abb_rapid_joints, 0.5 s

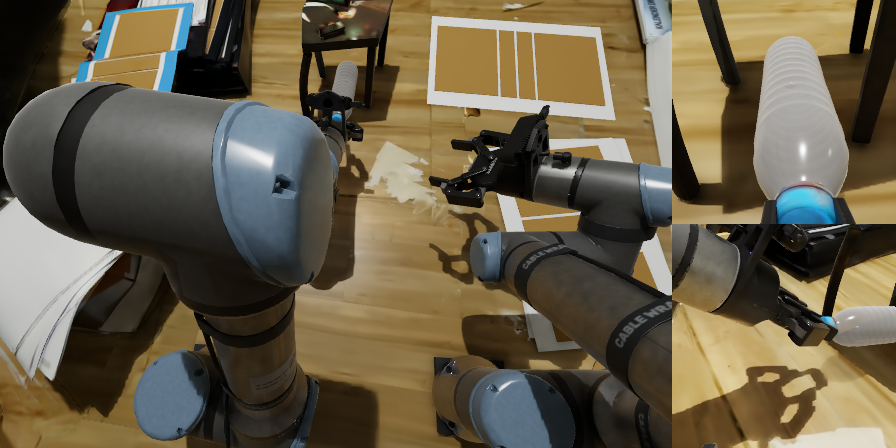R joints -87 -91 -147 11 137 -38, 411 -163 201, 43 75 -50, 87 -50 0, 87. L joints -98 -118 -133 33 93 -2, 578 43 88, 78 -7 -62, -9 -100 0, 31. Camera 80 -5 757, 34 5 -94, 5 -100 -3
T_ROB_R: MoveAbsJ [-86.8,-91.0,-146.8,11.1,136.7,-37.8], vmax, fine, tool0;
T_ROB_R: g_MoveTo 87.2;
T_ROB_L: MoveAbsJ [-98.4,-118.2,-132.7,32.8,92.7,-2.4], vmax, fine, tool0;
T_ROB_L: g_MoveTo 30.9;

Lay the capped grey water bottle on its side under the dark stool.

T_ROB_R: g_MoveTo 87.6;
T_ROB_L: MoveAbsJ [-98.3,-124.3,-129.7,35.7,92.6,-2.3], vmax, fine, tool0;
T_ROB_L: g_MoveTo 0.0;
